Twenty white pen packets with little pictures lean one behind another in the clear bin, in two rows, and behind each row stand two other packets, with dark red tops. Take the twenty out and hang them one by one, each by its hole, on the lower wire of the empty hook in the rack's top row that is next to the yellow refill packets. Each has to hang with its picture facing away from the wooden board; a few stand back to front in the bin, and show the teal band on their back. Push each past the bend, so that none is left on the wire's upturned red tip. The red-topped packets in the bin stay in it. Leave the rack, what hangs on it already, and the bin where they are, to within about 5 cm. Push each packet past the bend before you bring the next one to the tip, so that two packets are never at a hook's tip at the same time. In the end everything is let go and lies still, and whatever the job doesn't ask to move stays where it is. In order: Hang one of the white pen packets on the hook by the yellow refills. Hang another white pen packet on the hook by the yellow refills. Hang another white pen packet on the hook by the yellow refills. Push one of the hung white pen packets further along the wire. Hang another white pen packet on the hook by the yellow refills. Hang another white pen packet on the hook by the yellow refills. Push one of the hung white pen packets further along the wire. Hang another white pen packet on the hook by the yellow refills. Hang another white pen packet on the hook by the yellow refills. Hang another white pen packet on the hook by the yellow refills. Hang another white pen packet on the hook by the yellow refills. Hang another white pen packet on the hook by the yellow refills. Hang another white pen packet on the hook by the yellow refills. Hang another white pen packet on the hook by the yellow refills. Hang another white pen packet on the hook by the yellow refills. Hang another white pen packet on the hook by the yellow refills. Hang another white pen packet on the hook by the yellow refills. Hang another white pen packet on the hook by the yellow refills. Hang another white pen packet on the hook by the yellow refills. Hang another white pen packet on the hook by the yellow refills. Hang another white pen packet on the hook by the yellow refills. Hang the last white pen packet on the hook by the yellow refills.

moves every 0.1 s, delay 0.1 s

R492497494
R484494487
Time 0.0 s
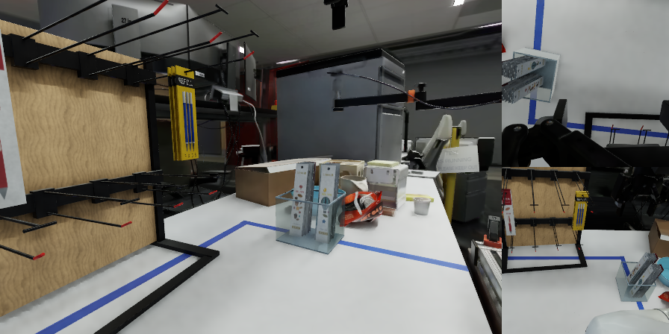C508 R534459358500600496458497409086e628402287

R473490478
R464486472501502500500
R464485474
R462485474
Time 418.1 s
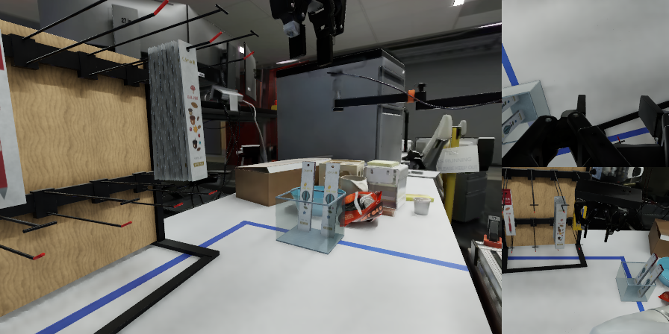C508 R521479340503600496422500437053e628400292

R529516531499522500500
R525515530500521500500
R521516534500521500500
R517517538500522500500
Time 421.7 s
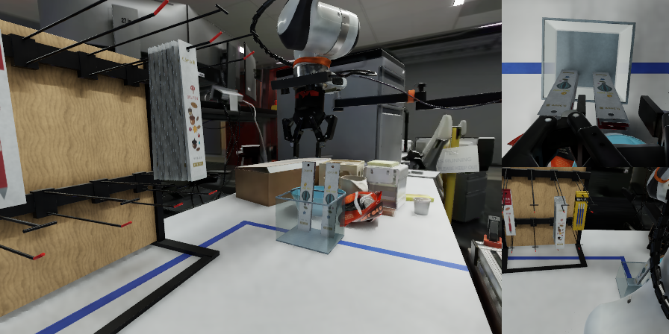C508 R535518413493599485417502556053e584394327

R497500504500505503500
R497499504501504503500
R496499504501504502500
R497500502500504502500
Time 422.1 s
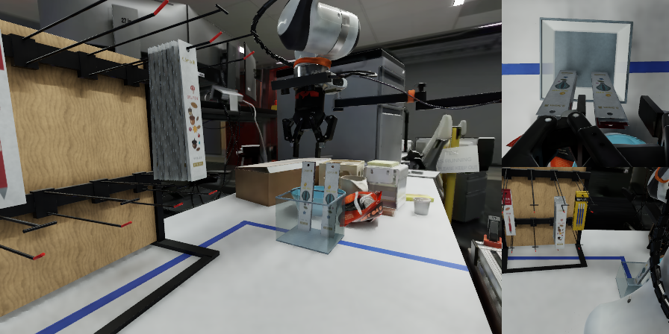C508 R535518414491599486418501558053e584394328

R498500500
R498501500
hold
hold
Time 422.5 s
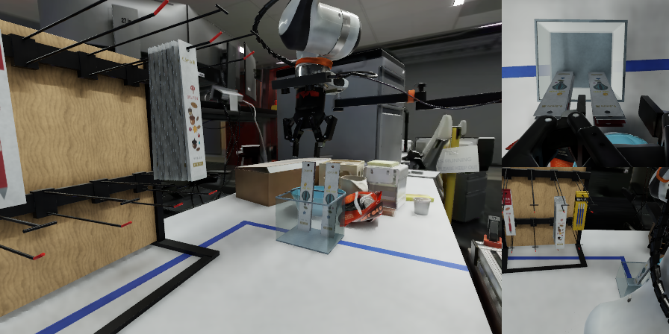C508 R534518414489598486420500560053e584394328

hold
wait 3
R501504500
R502509499
R502512499
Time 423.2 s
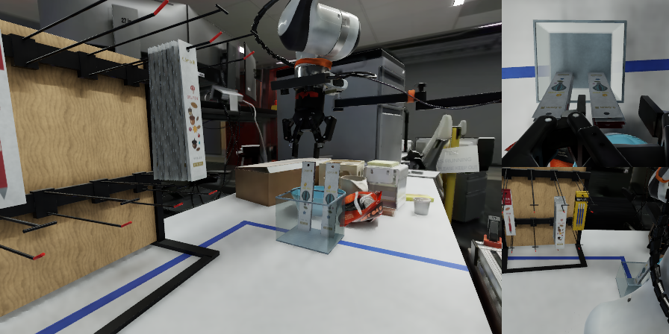C508 R534519414490598486420500560053e583394328

R502511498
R503510498
R503509499
R504509499
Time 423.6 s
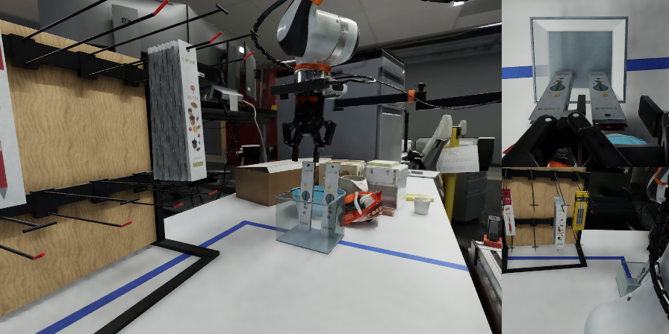C508 R534521414490598486421501561053e582395330

R505510500
R504509499
R504506499
R503504498
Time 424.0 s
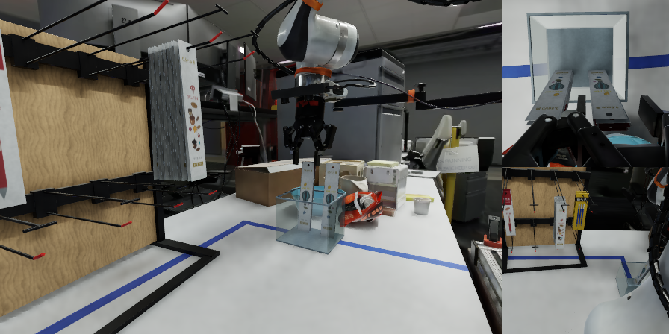C508 R535523415490598486421501561053e581395331

R502502497501497501500
R502501497501497501500
R502501497
R502500496
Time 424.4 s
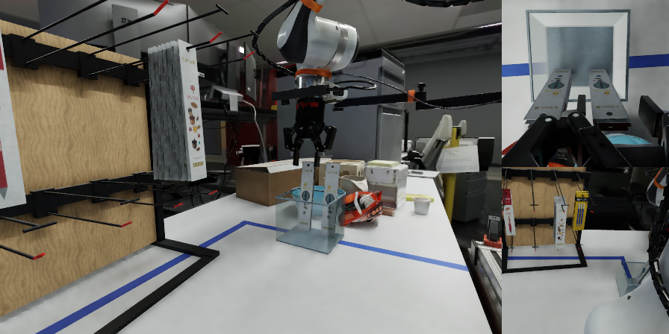C508 R535524415490599486420501560053e581395331

R502500497
R501498497
R501498498
R500497498
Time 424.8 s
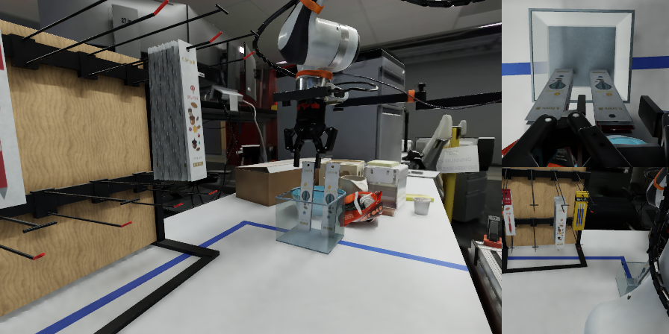C508 R535525415490599486419500559053e581395331

R500497499
R500497499
hold
hold
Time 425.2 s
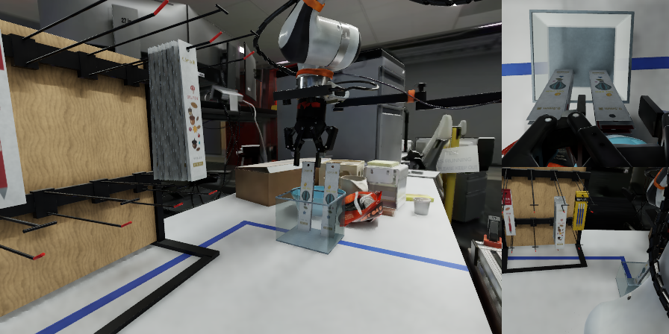C508 R535524415490599487419500559053e581395330

hold
hold
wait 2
R500500500500500500460
R501500500500500500460
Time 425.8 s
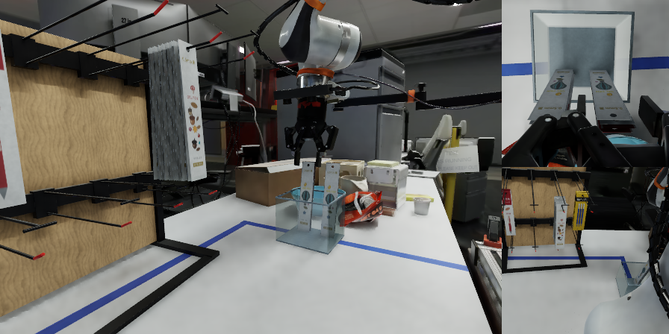C508 R536524414489599487420500559051e582395330

R501500500500500500460
R501500500500500500460
R500500499500500500467
R500500499500500500467
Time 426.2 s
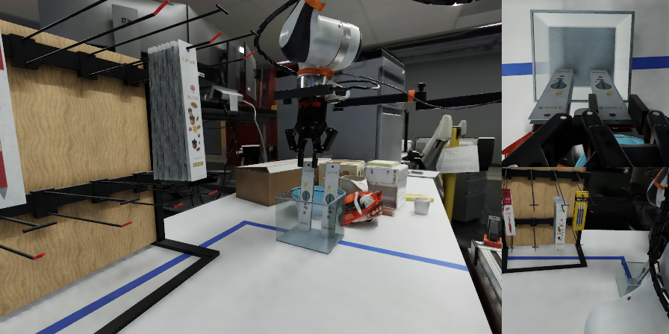C508 R536524415489599487420500559033e582395330

R500500499500500500467
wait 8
R500494500
R499488500
R499474499
R500462498
R502445498
